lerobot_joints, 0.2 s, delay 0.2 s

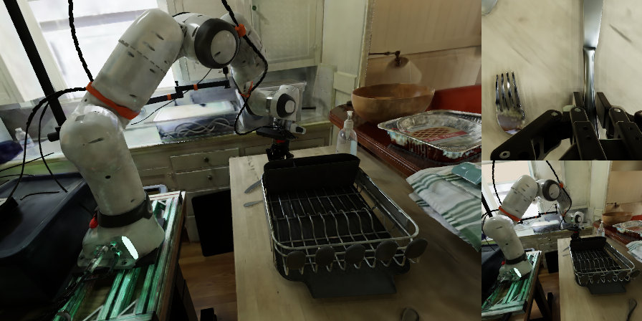R joints 20 46 18 -95 -18 120 8, 480 335 17, -25 -21 -94, -61 79 -1, 17. Camera 288 -539 519, 5 90 -44, 99 -10 -11
{"j1.pos": 19.5, "j2.pos": 46.3, "j3.pos": 18.0, "j4.pos": -95.2, "j5.pos": -17.8, "j6.pos": 120.3, "j7.pos": 8.1, "grip.pos": 20}

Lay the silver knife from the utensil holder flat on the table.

{"j1.pos": 19.9, "j2.pos": 47.0, "j3.pos": 17.9, "j4.pos": -95.0, "j5.pos": -17.8, "j6.pos": 121.1, "j7.pos": 8.2, "grip.pos": 0}
